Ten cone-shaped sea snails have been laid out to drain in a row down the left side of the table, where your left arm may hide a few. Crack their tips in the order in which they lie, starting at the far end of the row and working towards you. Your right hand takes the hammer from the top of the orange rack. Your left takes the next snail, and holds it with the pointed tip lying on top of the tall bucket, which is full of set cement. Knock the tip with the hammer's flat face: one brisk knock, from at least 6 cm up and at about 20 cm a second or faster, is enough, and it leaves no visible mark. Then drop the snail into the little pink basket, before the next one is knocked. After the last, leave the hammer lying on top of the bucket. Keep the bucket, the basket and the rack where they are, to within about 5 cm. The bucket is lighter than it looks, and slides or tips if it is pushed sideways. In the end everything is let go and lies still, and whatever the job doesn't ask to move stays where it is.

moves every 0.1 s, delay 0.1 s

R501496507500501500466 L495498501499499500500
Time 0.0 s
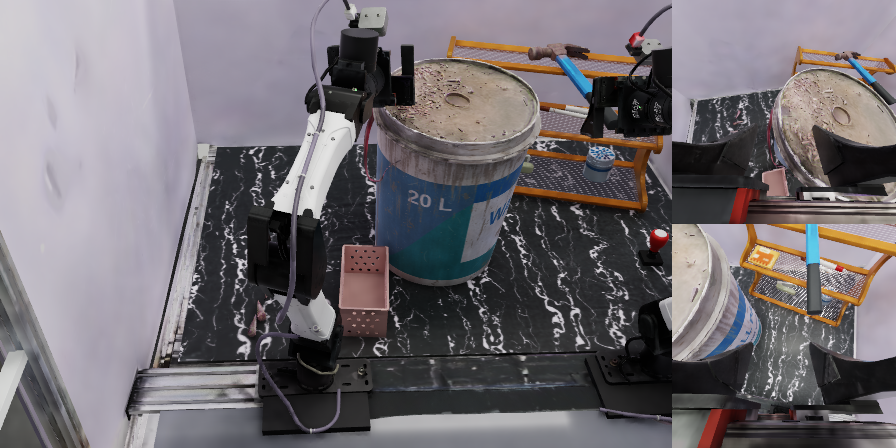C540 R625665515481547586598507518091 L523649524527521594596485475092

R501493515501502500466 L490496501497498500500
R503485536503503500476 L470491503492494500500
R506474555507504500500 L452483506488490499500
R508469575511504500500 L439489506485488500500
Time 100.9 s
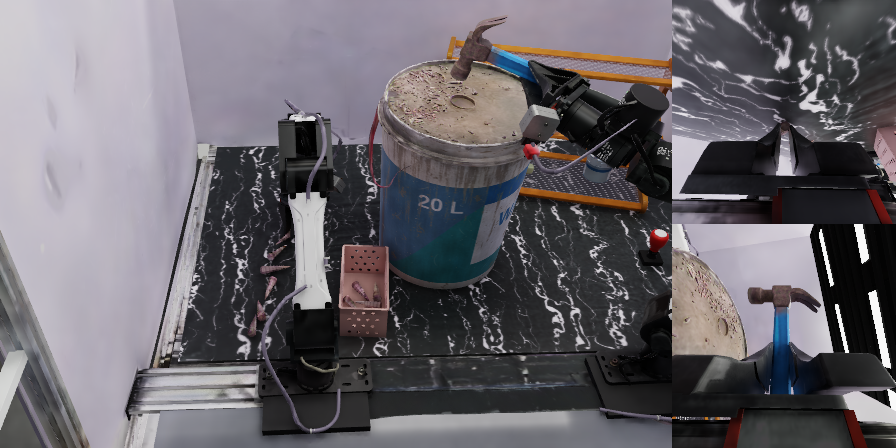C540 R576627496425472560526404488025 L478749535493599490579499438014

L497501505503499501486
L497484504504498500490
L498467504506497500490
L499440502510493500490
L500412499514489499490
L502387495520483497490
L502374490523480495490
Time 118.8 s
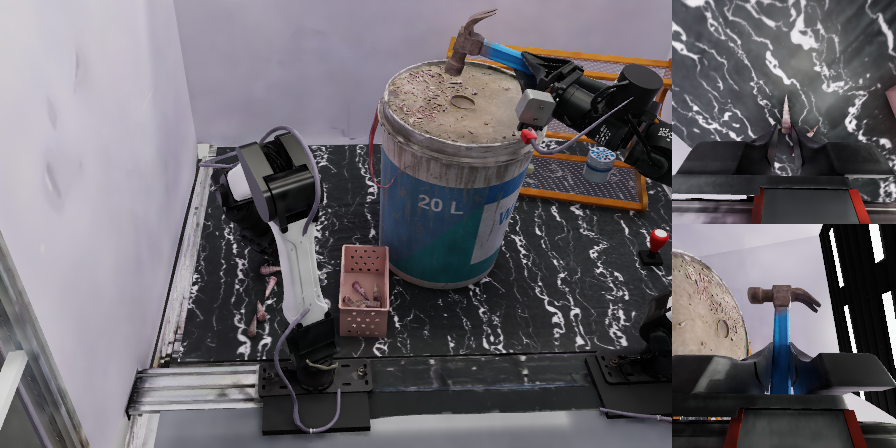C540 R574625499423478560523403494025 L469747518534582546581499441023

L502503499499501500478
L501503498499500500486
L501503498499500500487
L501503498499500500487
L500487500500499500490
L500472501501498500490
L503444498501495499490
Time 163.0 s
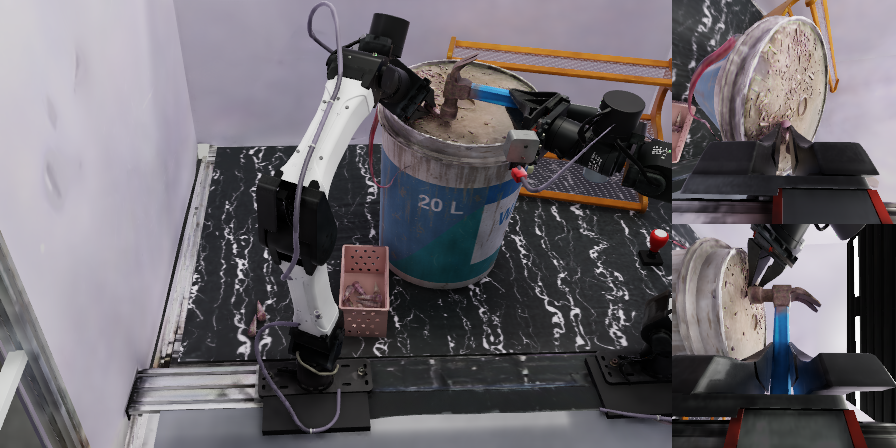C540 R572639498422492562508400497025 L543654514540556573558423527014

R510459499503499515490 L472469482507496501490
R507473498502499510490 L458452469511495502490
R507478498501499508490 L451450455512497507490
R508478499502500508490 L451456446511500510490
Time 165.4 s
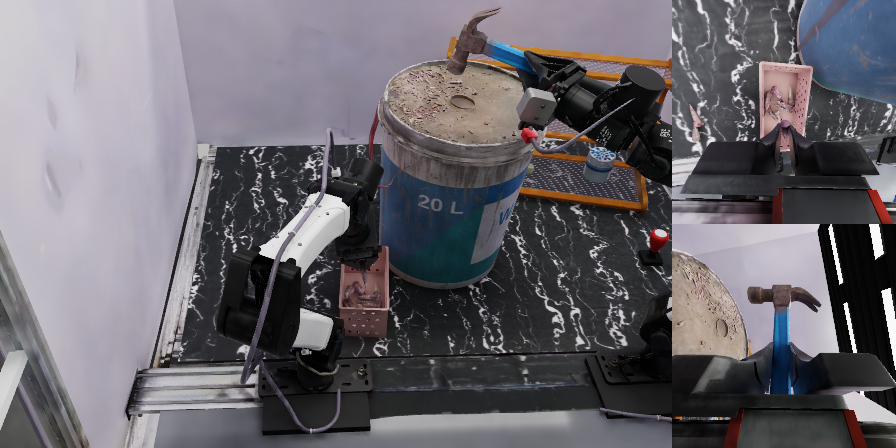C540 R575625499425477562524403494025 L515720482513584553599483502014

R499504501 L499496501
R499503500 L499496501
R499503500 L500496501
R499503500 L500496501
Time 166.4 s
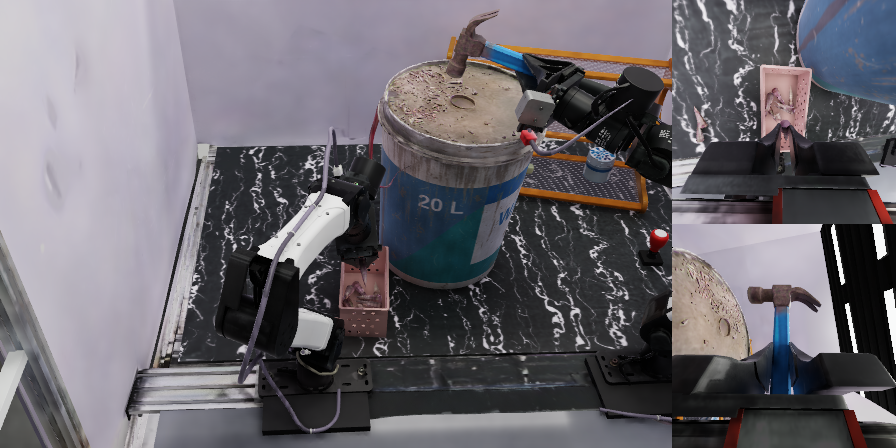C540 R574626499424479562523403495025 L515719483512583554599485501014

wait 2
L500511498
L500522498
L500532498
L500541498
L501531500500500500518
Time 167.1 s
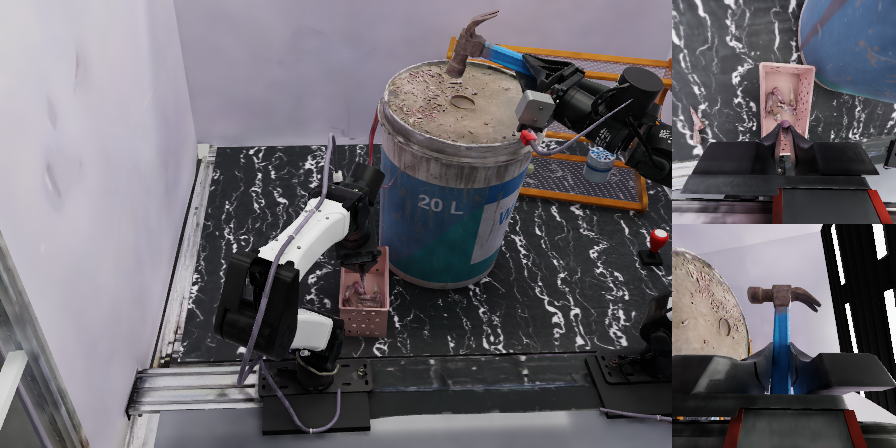C540 R574626499424479562523403495025 L514724482512584554599485501014

L502518503502500499518
L502508504503500498517
L502506503
L500508500
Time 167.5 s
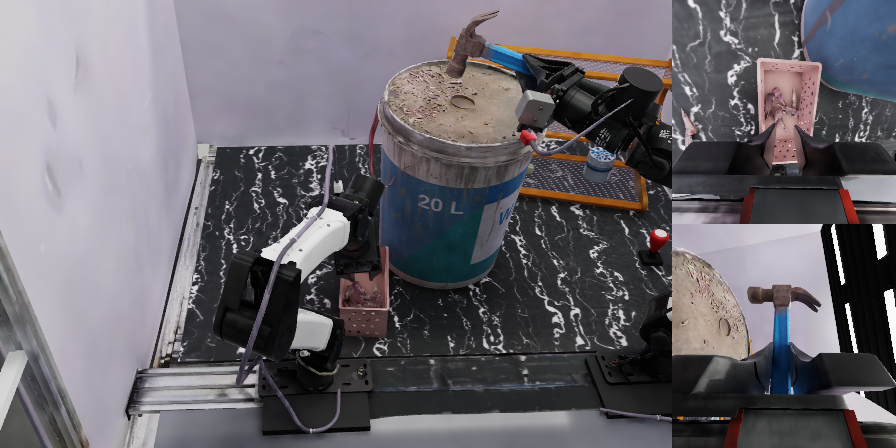C540 R574626499424479562523403495025 L515728482512583555599485501031

L500510498
L499509498
L499497499
L498486500500501501500
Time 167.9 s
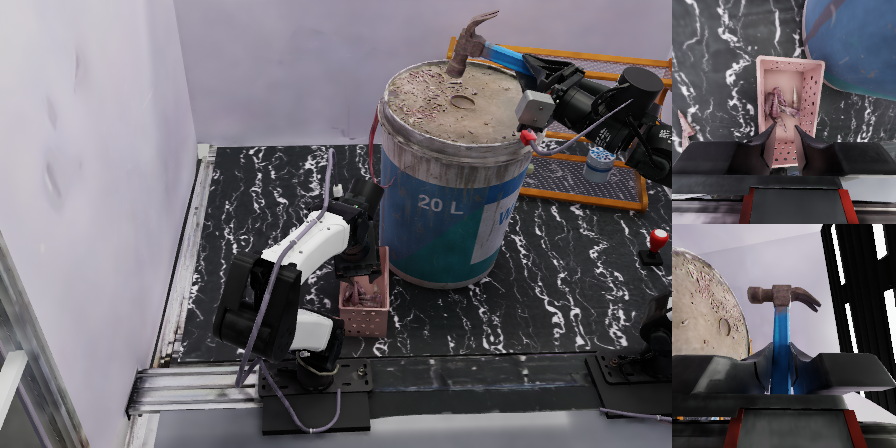C540 R574626499424479562523403495025 L515730482512583554599485501031

L489474500500502502500
L480465499501502504500
L460471497501500508500
L445483492500499511500
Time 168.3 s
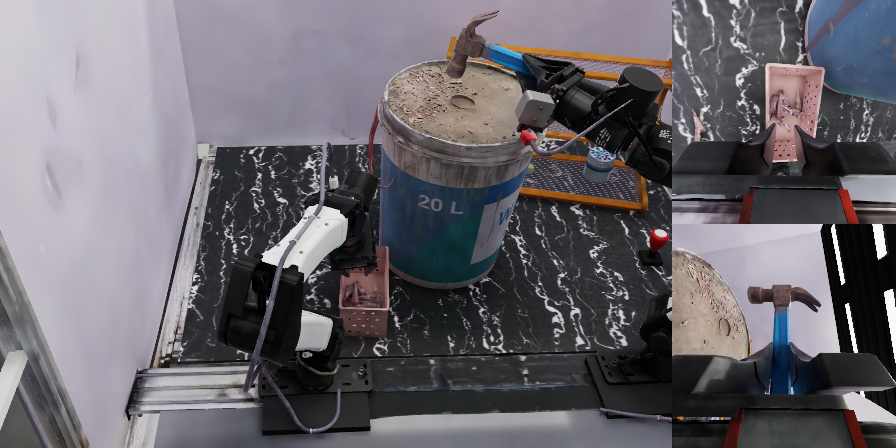C540 R574626499424479562523403495025 L511724484510582557599487502031

L432504485498496515500
L428517483497496518500
L430531480495496519500
L432541480493497519500
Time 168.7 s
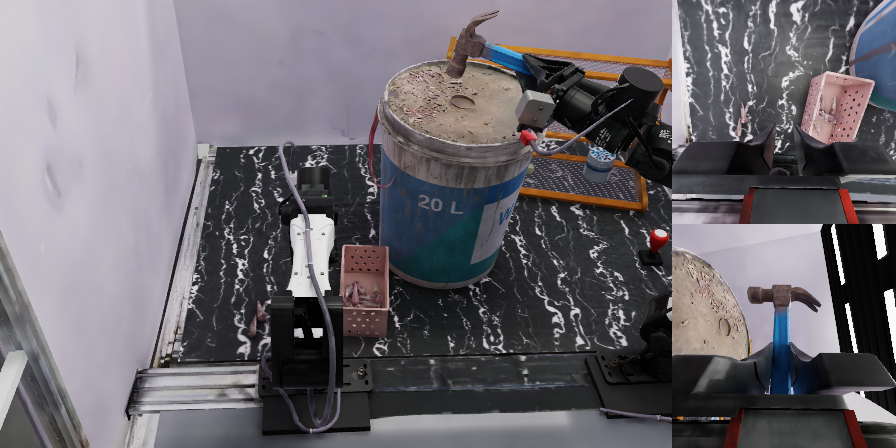C540 R574626499424479562523403495025 L489724481490580559599500516031

L443538488494499517500
L452531495497501515500
L471517503500504511500
L483508507502505507500
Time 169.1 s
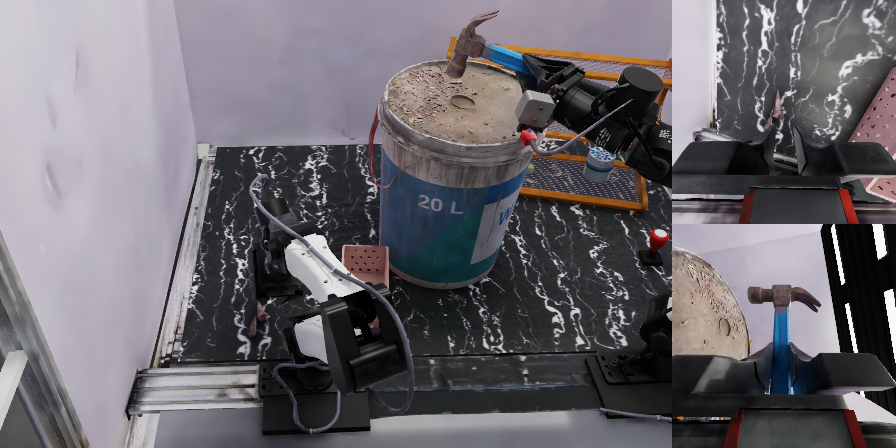C540 R574626499424479562523403495025 L471737474473582549595517525031

L492500508503505504500
L496498507502504502500
L499500504
L501501502
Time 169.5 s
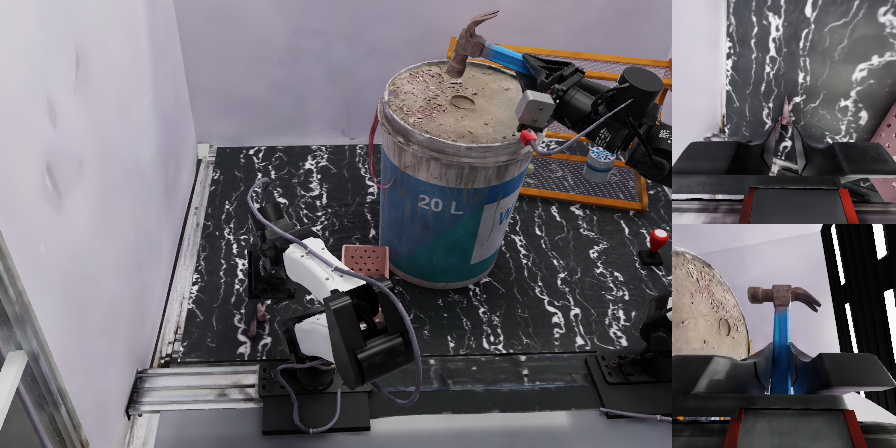C540 R574626499424479562523403495025 L468738476469580552595522522031

L502501501
L502501501
L502501501
hold
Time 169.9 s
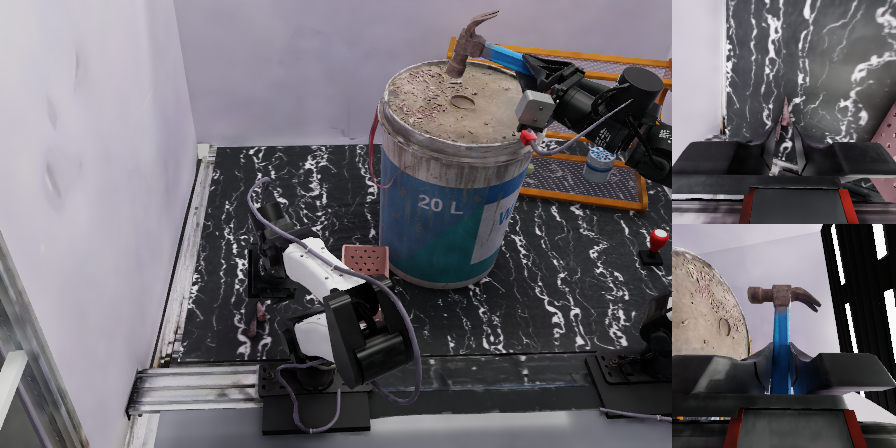C540 R574626499424479562523403495025 L468738476470580552595522521031

hold
hold
hold
hold
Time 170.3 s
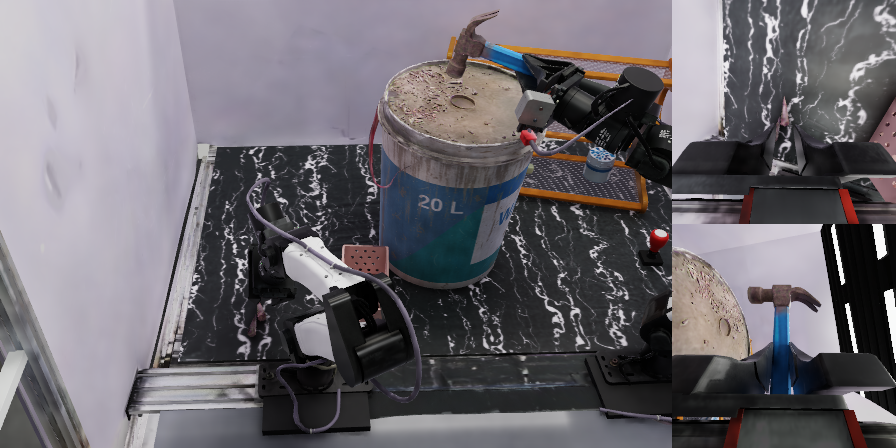C540 R574626499424479562523403495025 L468738476471580552596521520031

L499503501498499504500
L500506503496498508500
L498511502496496511500
L497515501496494513500
L490516498499491512500
L486515499501491512500
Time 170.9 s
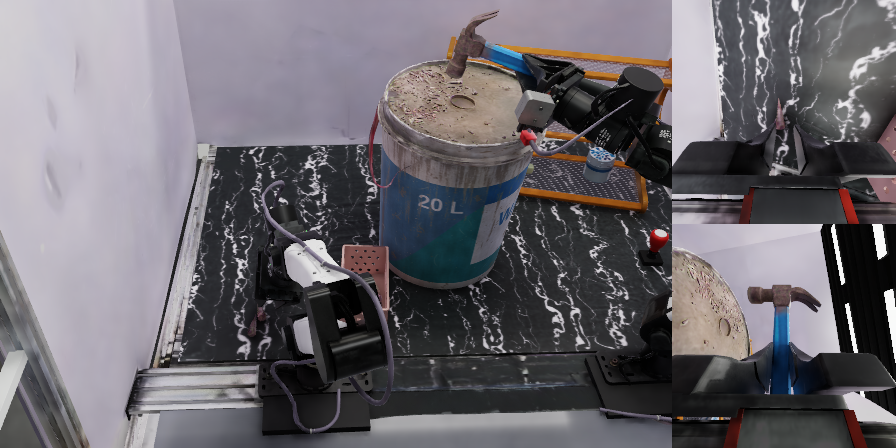C540 R574626499424479562523403495025 L470742477467581549594529516031

L486512500502492509500
L487510501503494507500
L500500500500500500500
L500500500500500500500
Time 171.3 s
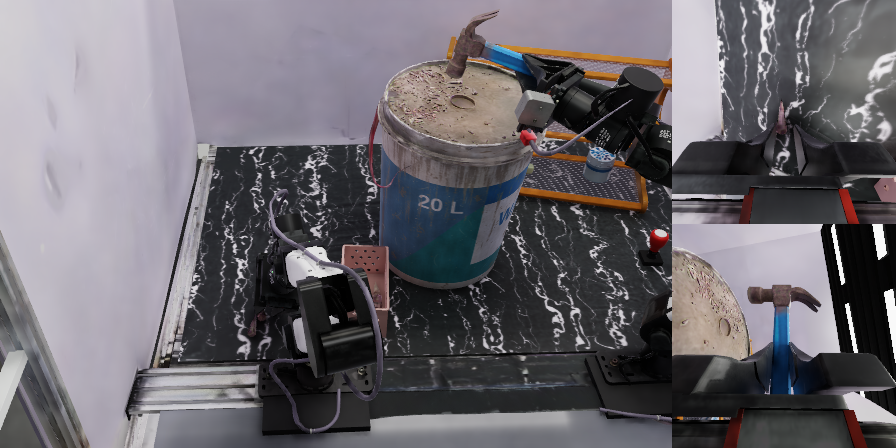C540 R574626499424479562523403495025 L468746477460578548592535520031

L502500497
L501500496
L501500496
L501499496
L501500496
L501500496
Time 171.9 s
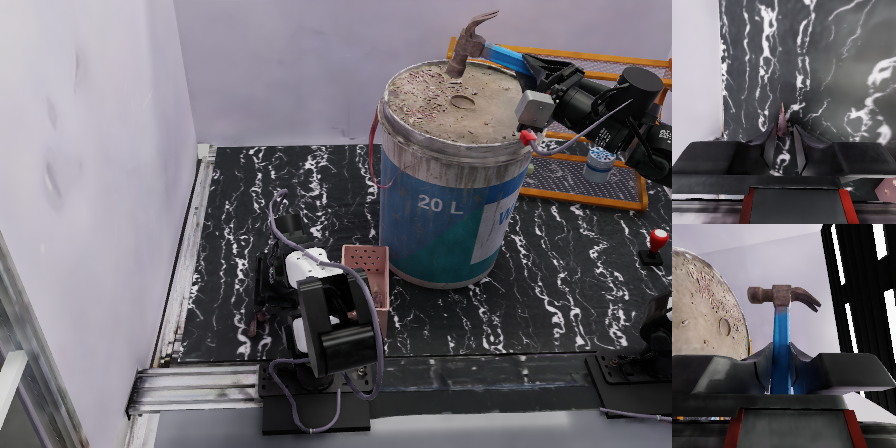C540 R574626499424479562523403495025 L467746478460577549592535520031

L501500497
L501499497
L501499498
L500499499
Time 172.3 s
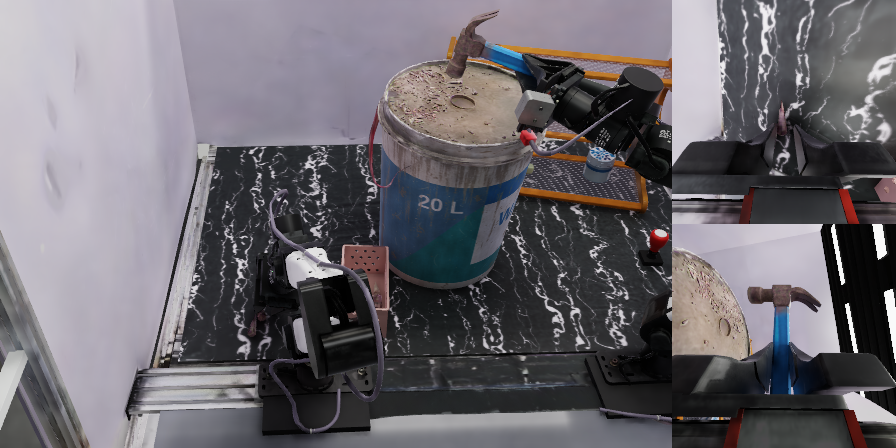C540 R574626499424479562523403495025 L468746477461578548592534519031

hold
hold
hold
L498499501501499501493
L497499501501499502493
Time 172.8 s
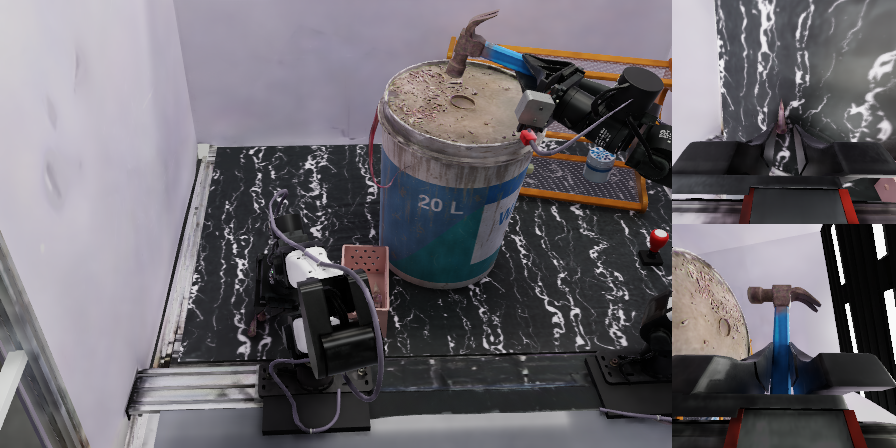C540 R574626499424479562523403495025 L468746477461579547592534519031

L496500501501498502490
L495500501501498503495
L494502501501497503493
L493503501502496504500
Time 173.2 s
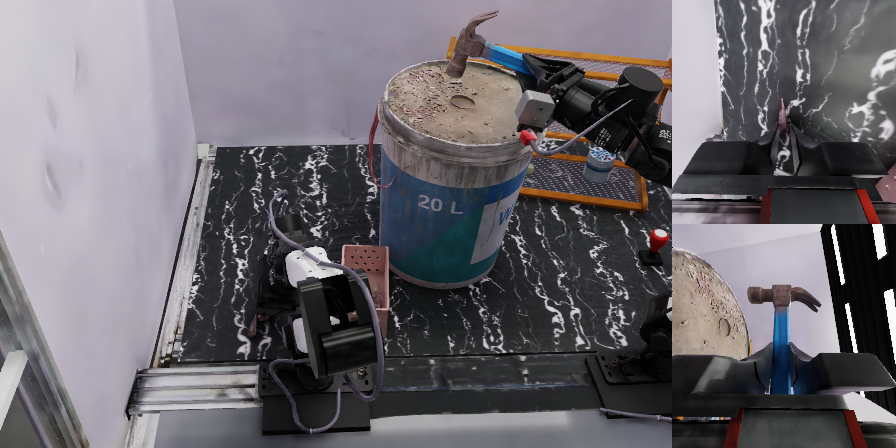C540 R574626499424479562523403495025 L468746476460579546592535519020

L494502502502497504480
L494501503503497503483
L496502502503498502486
L497502502503498502486
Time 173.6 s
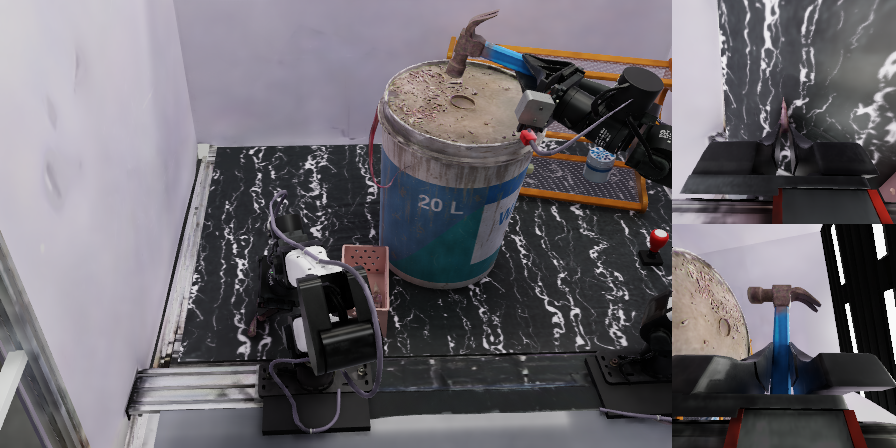C540 R574626499424479562523403495025 L467746476458579545591536520014

L497502502503498502486
L501489507505500502490
L505475510507502501490
L516451512507507499490
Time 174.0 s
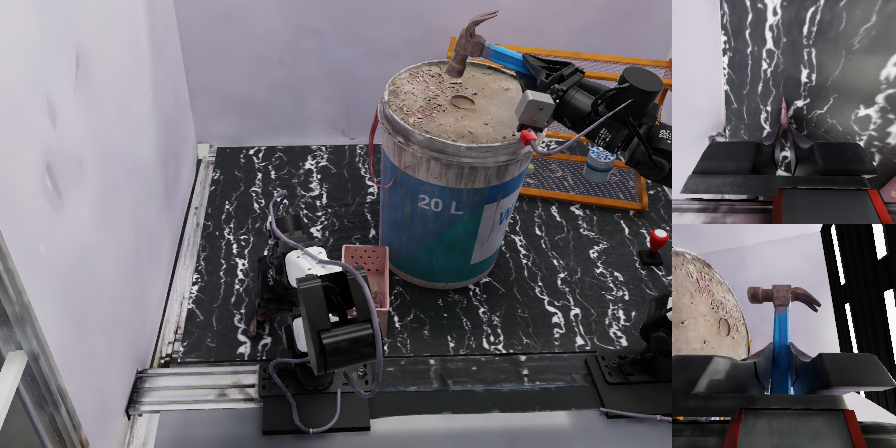C540 R574626499424479562523403495025 L467746476458578546591537521014

L524428512507510496490
L530414509507510492490
L535416500504510489490
L538424492501509485490
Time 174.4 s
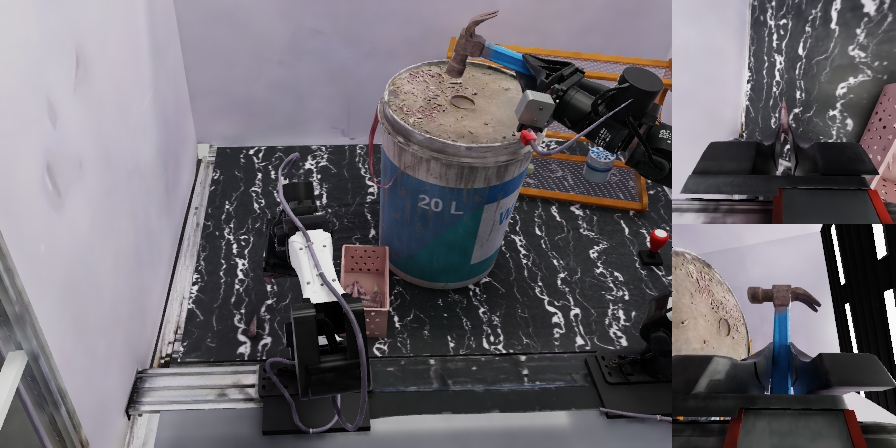C540 R574626499424479562523403495025 L472722483463570561592534517014

L541429489500508482490
L541429490500506479490
L542429491501505477490
L544429493502504475490
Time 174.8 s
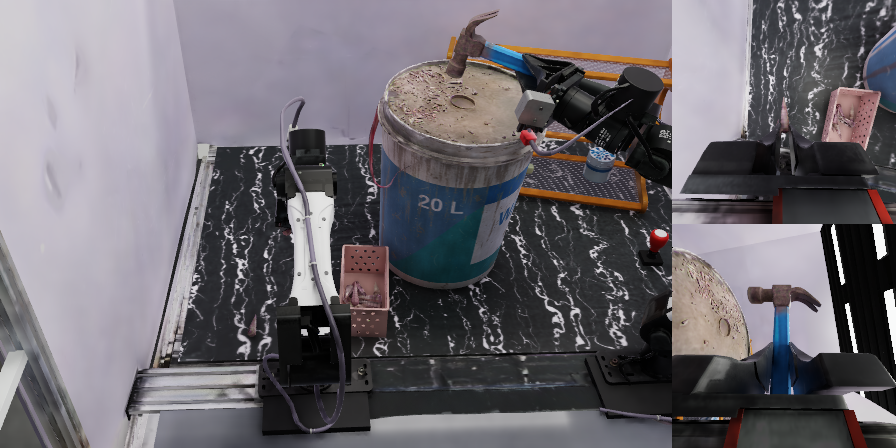C540 R574626499424479562523403495025 L482695484478569569597520512014

L545429494503504472490
L548430496503504469490
L549431497503503467490
L555435499501505465490
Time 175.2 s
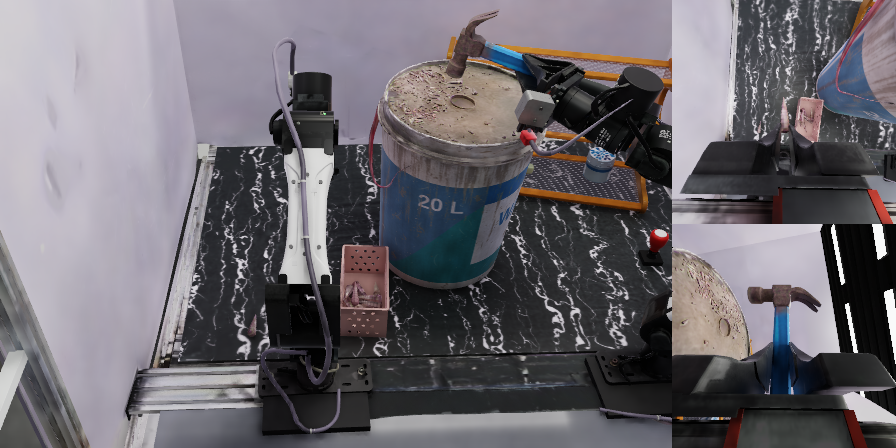C540 R574626499424479562523403495025 L493669486496566575599495509014

L559438500499506463490
L562445501495507461490
L565449503492508459490
L569461504487510459490
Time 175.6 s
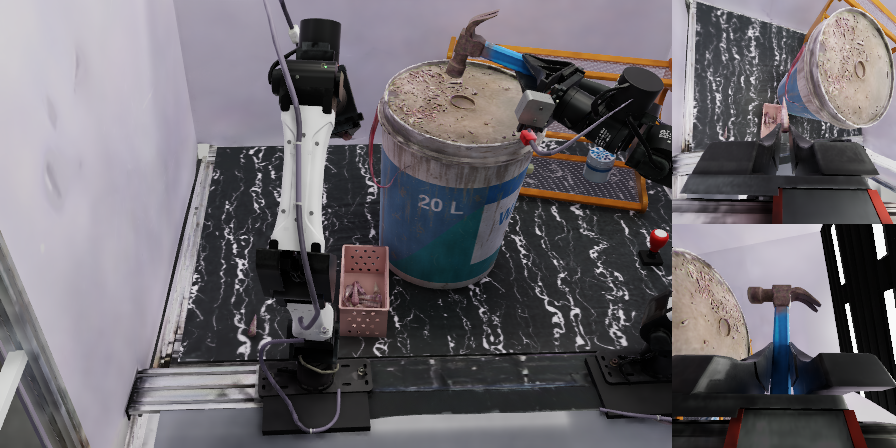C540 R574626499424479562523403495025 L508648489520560577593463504014

L572468505484512460490
L573483507479513463490
L573491508476513466490
L566500507475511472490
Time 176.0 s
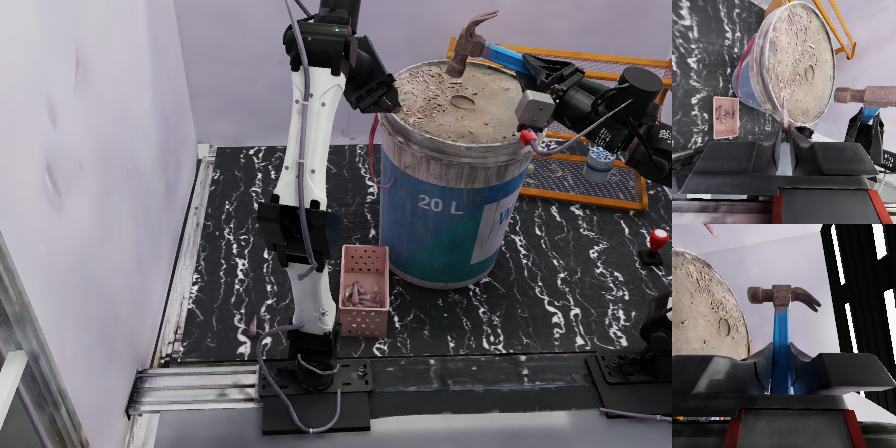C540 R574626499424479562523403495025 L528643496547561563576435506014

L561504509477510477490
L548509508480508483490
L538513505482506487490
L526514501485505491490
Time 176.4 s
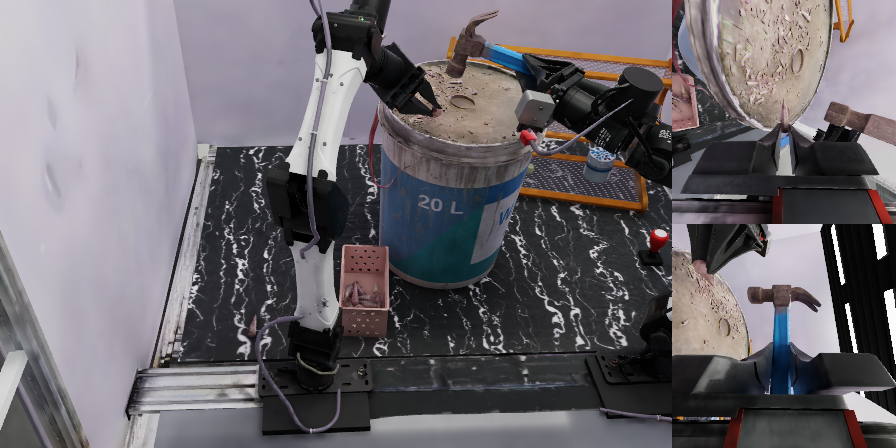C540 R574626499424479562523403495025 L544648500562565544564425519014

L519513499488504494490
L513508498492504496490
L510506497494504497490
L508505496495504497490
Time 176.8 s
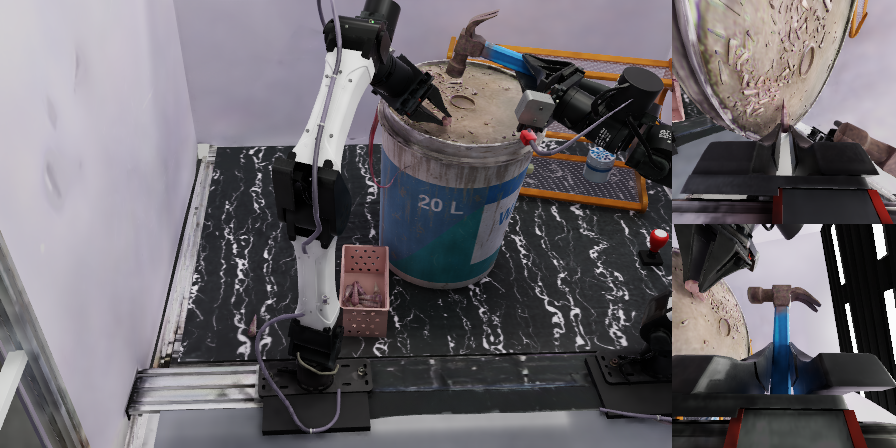C540 R574626499424479562523403495025 L548652501565567536562426528014

L507506495495504498490
L507506495495504498490
L506506495496503499490
L506506495496503499490
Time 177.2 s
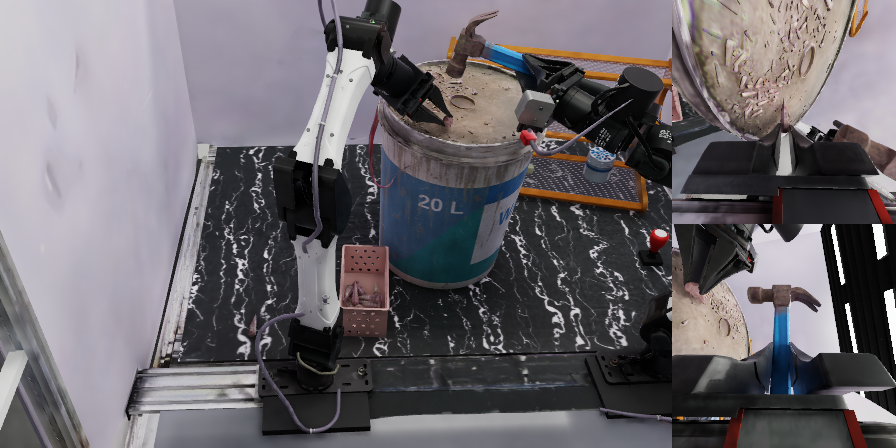C540 R574626499424479562523403495025 L549653501565567535561426528014

L505506495496503499490
L505506495496503499490
L504506495496503499490
L504506495496503499490
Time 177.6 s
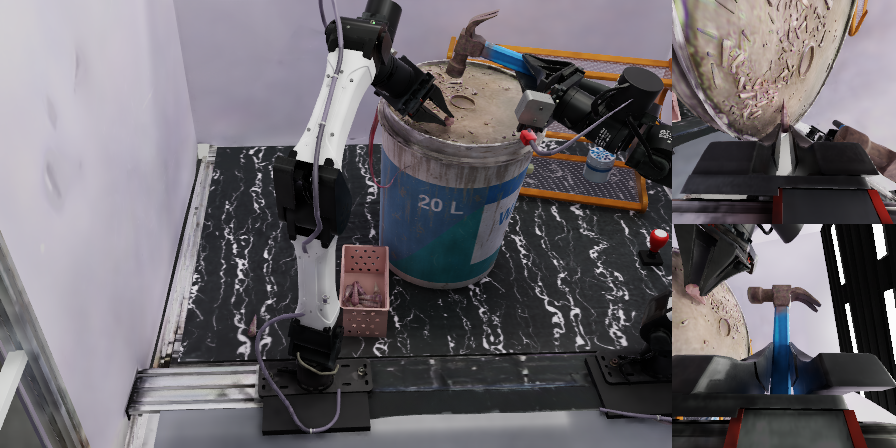C540 R574626499424479562523403495025 L549653501566567534561425528014

L502505495497502500490
L501504495497502501490
L500503495
L499503496
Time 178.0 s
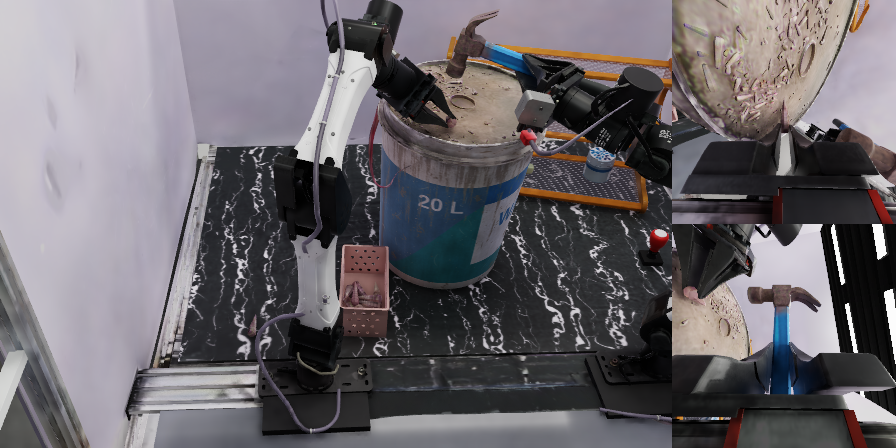C540 R574626499424479562523403495025 L550653501567566533560425528014

L499503497
L499502497
L499502497
L499501498
L498501498
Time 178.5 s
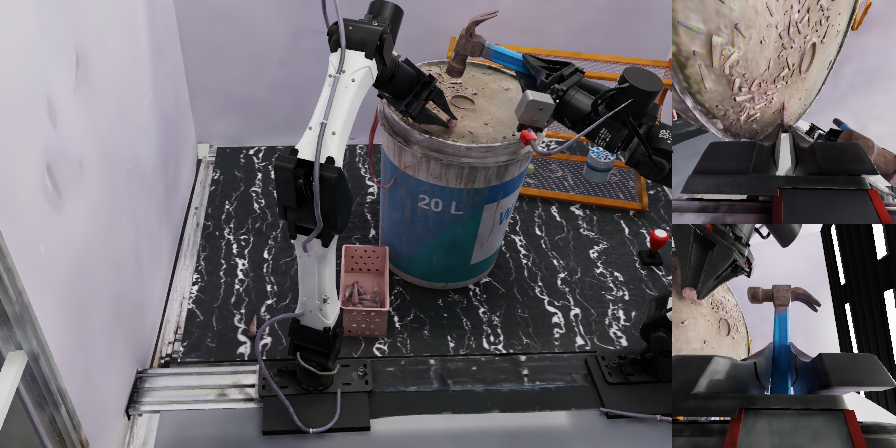C540 R574626499424479562523403495025 L551654501568567531560425528014

L498501498
L498501498
L498501498
L498501498
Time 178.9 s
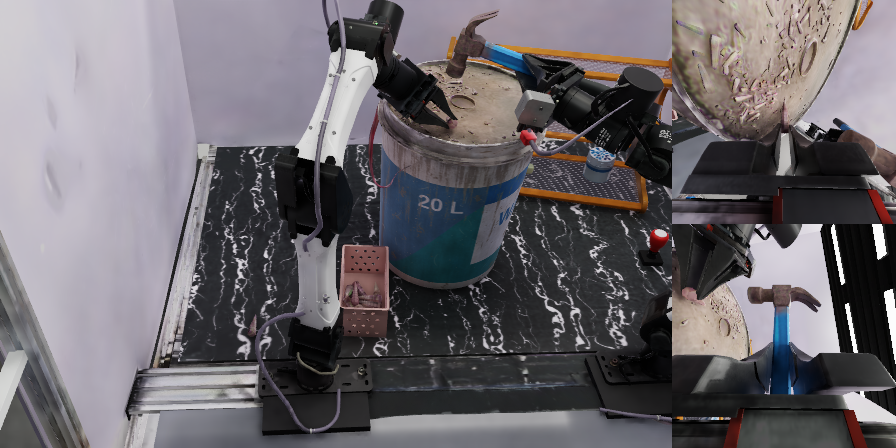C540 R574626499424479562523403495025 L551654501568567531561426528014

L498500498
L498500498
L498500498
L499500501
L499499503
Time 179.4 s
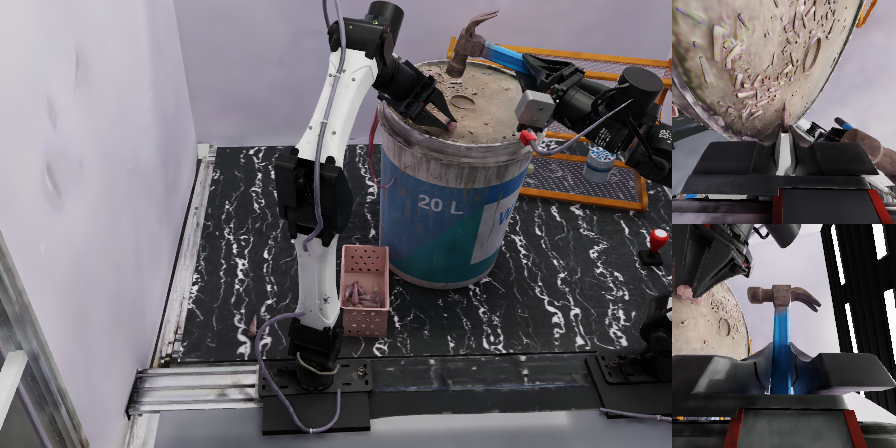C540 R574626499424479562523403495025 L550654500567568529561426529014

L499499503
R495499505 L500499503
R489498510499501499490 L500499503
R489498510 L500499503
R494495507 L500499503
R501538503491501482490 L500498502
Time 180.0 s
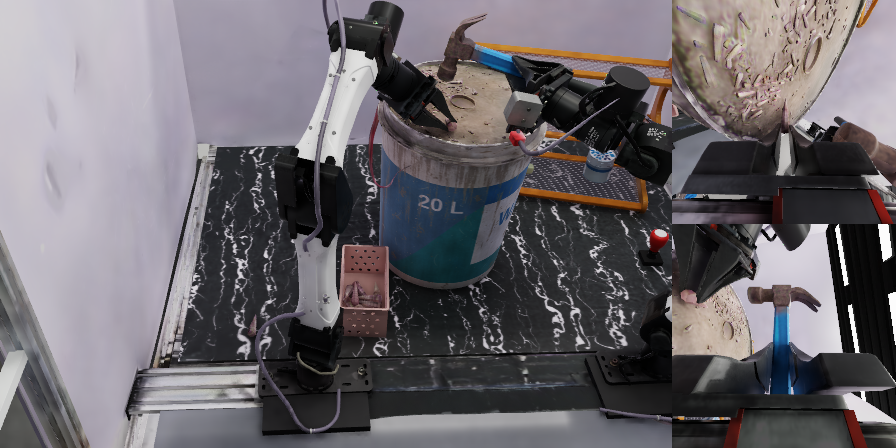C540 R570628501424482562520402496025 L550654500567568529561427529014

R505580501481500464490 L500498502
R504570501483501468490
R504547501489500478490
R516484491507501509490
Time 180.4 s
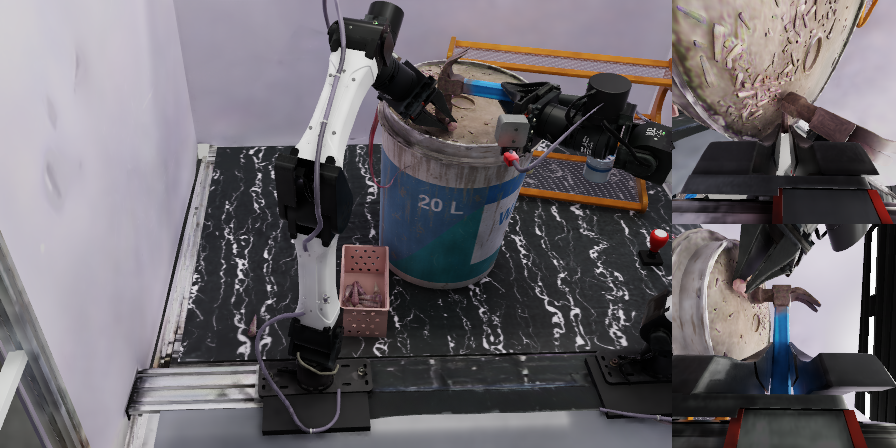C540 R570641501422502563502400506025 L550654500567568529561427529014

R526447481521502530490
R526449482520502529490 L493490498503497499490
R522450486516502525490 L486481495505494498490
R516460493510502517490 L470469487509488498490
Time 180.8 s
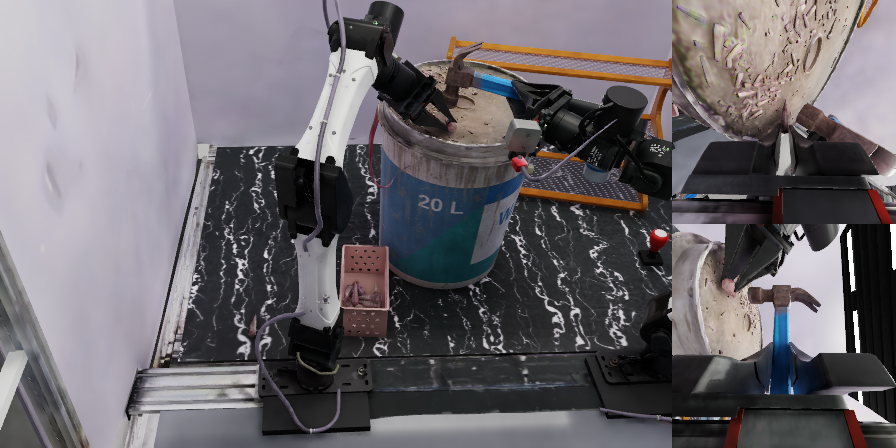C540 R573635498423484561516401495025 L550654499567568530562427529014

R511479497505503509490 L456457479512482498490
R506493499502502503490 L448459475513476498490
R503500500 L447467471512474499490
R502501500 L452496473504473502490
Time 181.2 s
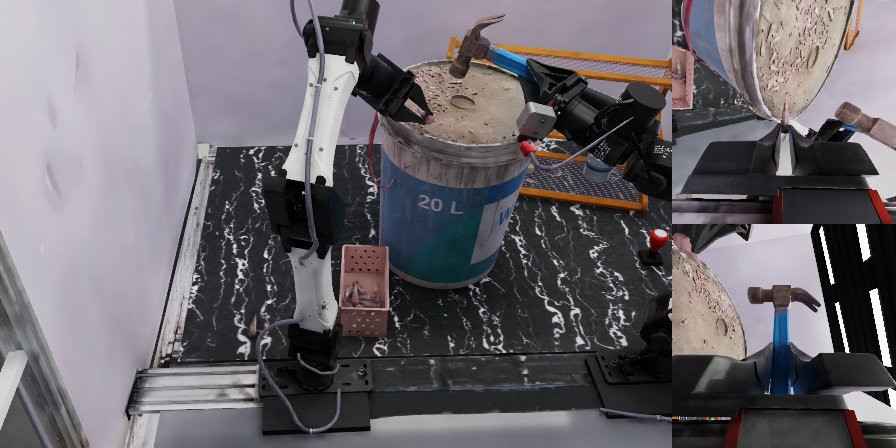C540 R576627497426472561527404488025 L537647493558567546558426534014

R501502499 L456521481496472504490
R501502499 L463549491486473506490
L468562499482474507490
L475574505479477508490
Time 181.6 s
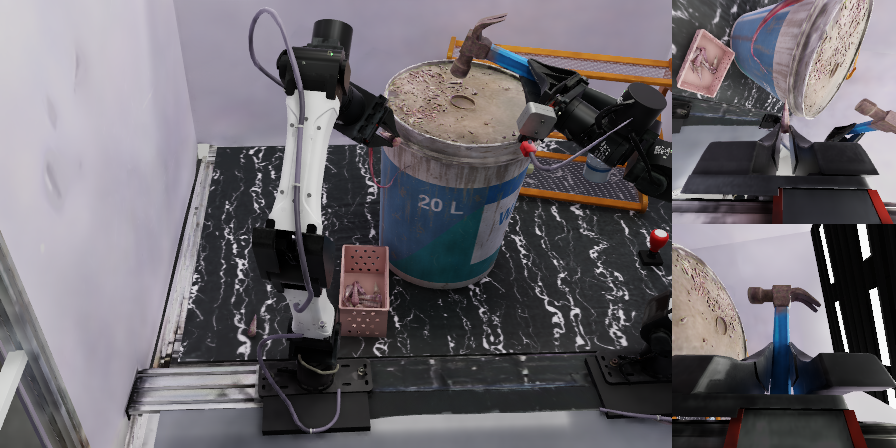C540 R576627497427471562527404487025 L523654483539574555552433553014

L480578507479479509490
L486581511480483509490
L491582515482485509490
L496582519485489508490
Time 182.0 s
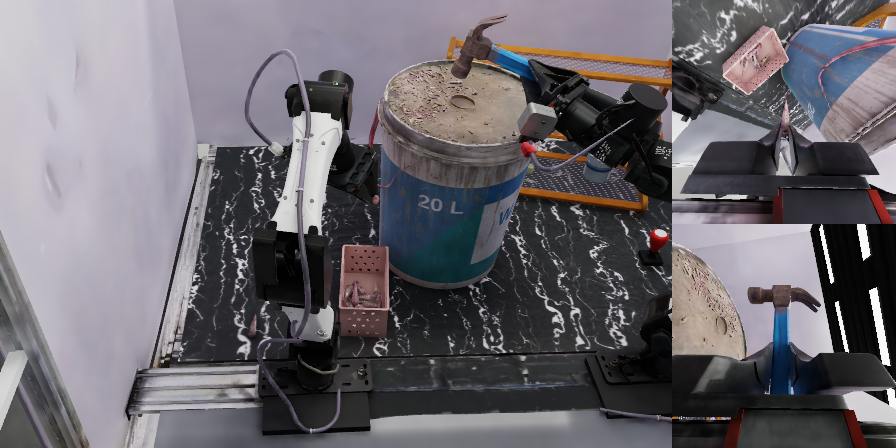C540 R576627497427471562527404487025 L516682479519592534548461579014

L499583521488491507490
L502574523494493505490
L504566523499494502490
L506546523504496500490
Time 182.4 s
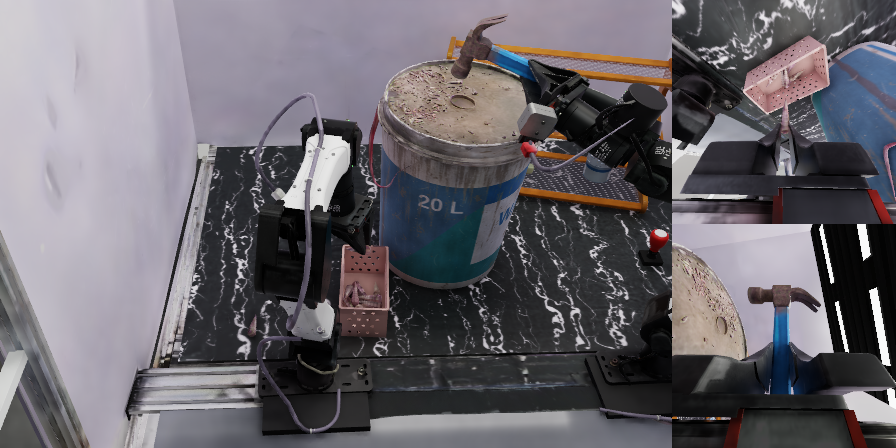C540 R576627497427472562526404487025 L514710478507599513545485588014

L507532523507496498490
L507516521508497497490
L507507518507498497490
L506502515506498497490
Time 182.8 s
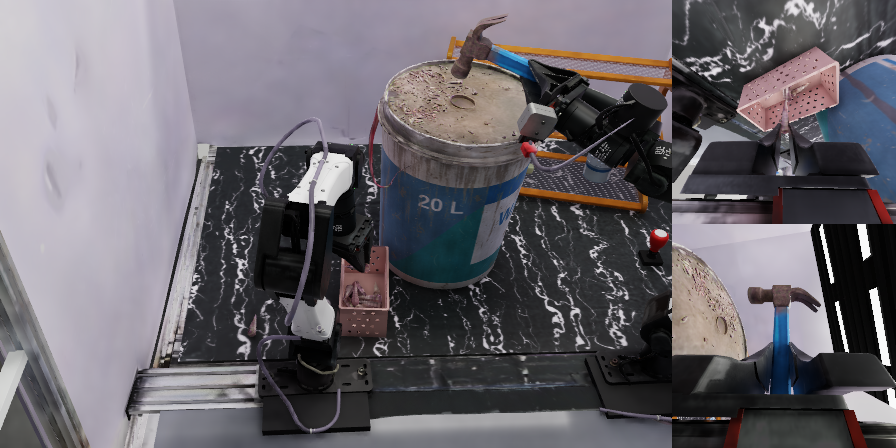C540 R576627497427472562526404487025 L514720480505599513544486589014

L506501512505498497490
L506501510504498497490
L505501509503499497490
L505501507502499497490
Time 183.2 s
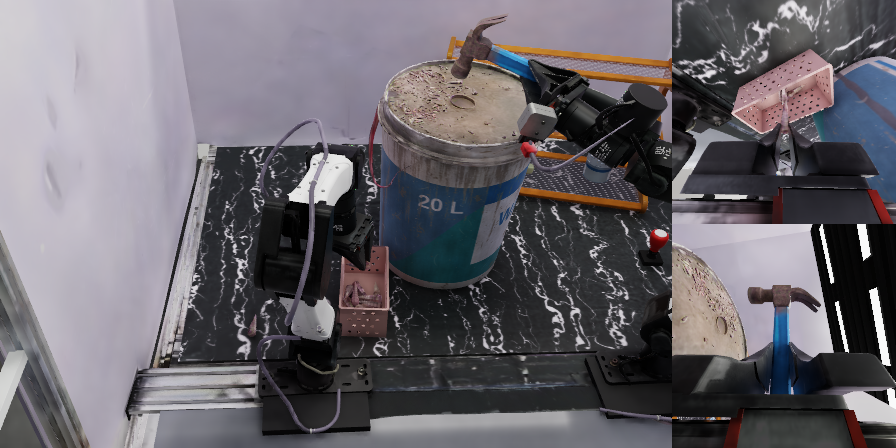C540 R576627497427472562526404487025 L514721482505599516543483589014

L504500505
L503501502
hold
hold
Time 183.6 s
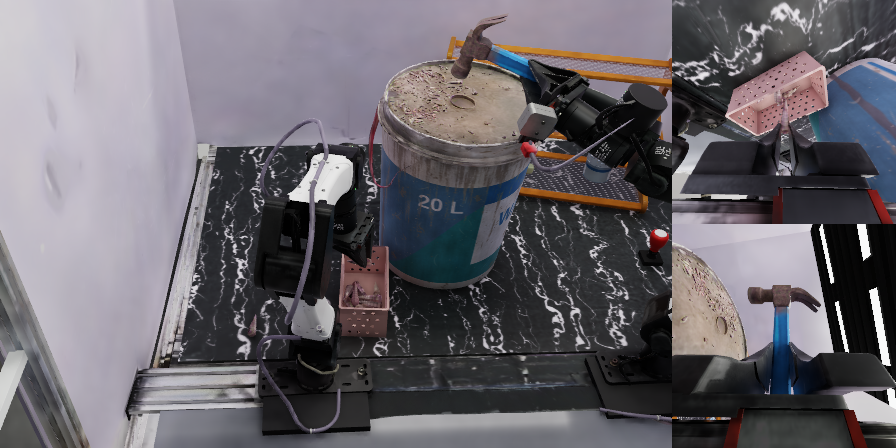C540 R576627497427472562526404487025 L515721484506598518542481589014

hold
hold
hold
hold
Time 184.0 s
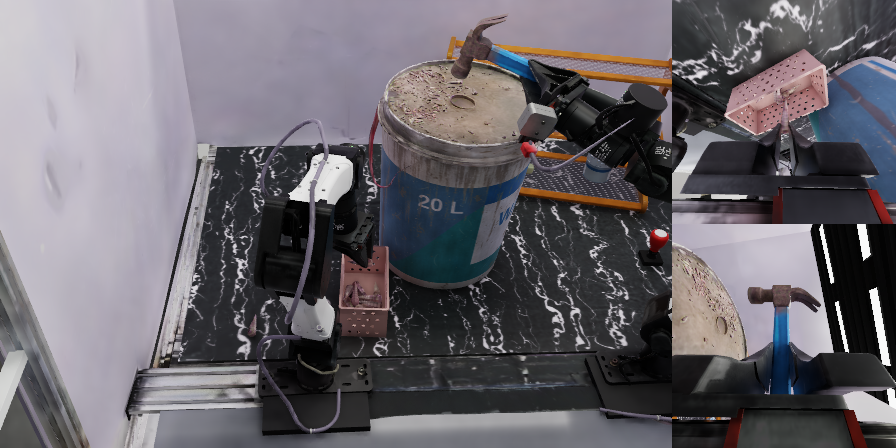C540 R576627497427472562526404487025 L515721484507598518542481589014

hold
L499510499
L499520499
L500529500
L501530503
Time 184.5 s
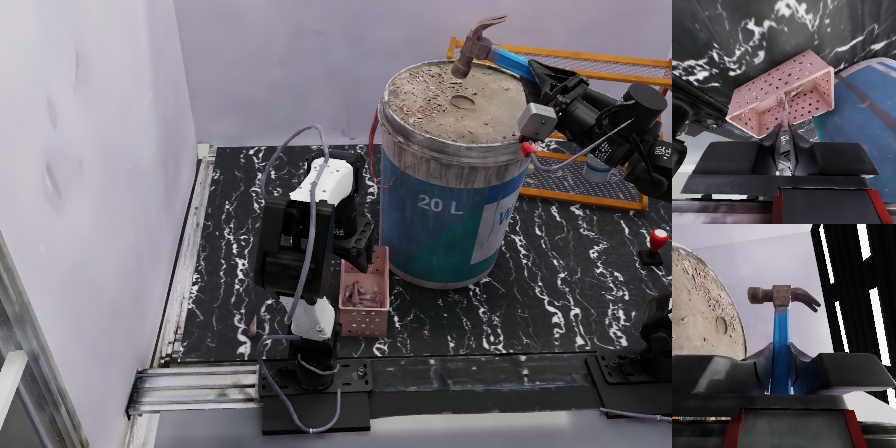C540 R576627497427472562526404487025 L515725482507599516542483589014

L502519507504500500518
L502508509505500500518
L502499510505500500517
L501498508504500500500
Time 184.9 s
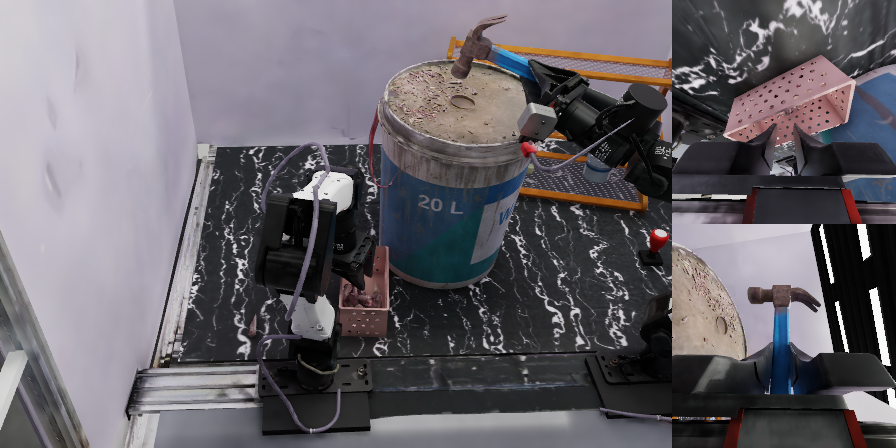C540 R576627497427472562526404487025 L515732482507599515542483589030

L500498505
L500498503
L500498502
L499493501501499500500
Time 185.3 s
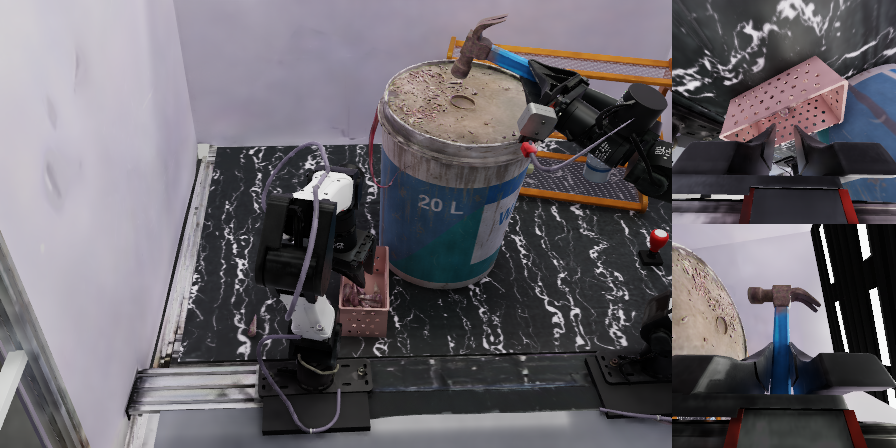C540 R576627497427472562526404487025 L515731483507598517542482589031

L498487501500497500500
L490478499498489498500
L482468499496480496500
L470468495494469494500
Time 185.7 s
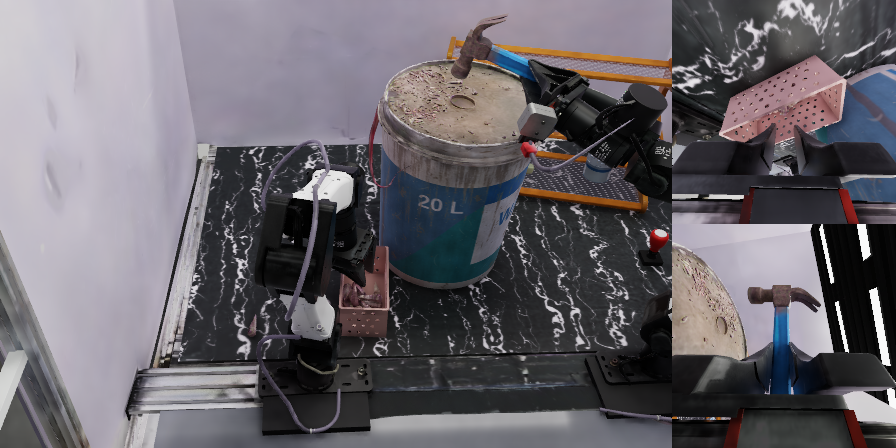C540 R576627497427472562526404487025 L514729483507598517538482591031

L463473489492462493500
L461484482490458493500
L462490478490457492500
L463495479491456492500
